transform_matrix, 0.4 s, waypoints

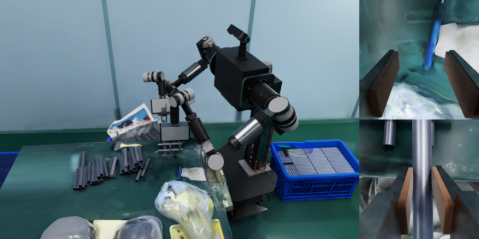R 479 26 592, 9 45 -89, 98 -20 0, 14. L 516 320 646, 0 0 -100, -97 25 0, 36. Camera 905 1476 1674, -28 -78 -56, -94 34 0
right matrix: 0.177 0.980 0.089 0.479 0.873 -0.198 0.447 0.026 0.455 -0.001 -0.890 0.592; gripper: 0.014
left matrix: -0.253 -0.967 -0.001 0.516 -0.967 0.253 0.001 0.320 -0.001 0.001 -1.000 0.646; gripper: 0.036

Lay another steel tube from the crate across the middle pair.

right matrix: 0.177 0.980 0.089 0.462 0.872 -0.198 0.447 0.127 0.456 -0.002 -0.890 0.592; gripper: 0.000
left matrix: -0.254 -0.967 -0.001 0.516 -0.967 0.254 0.001 0.320 -0.001 0.001 -1.000 0.646; gripper: 0.037
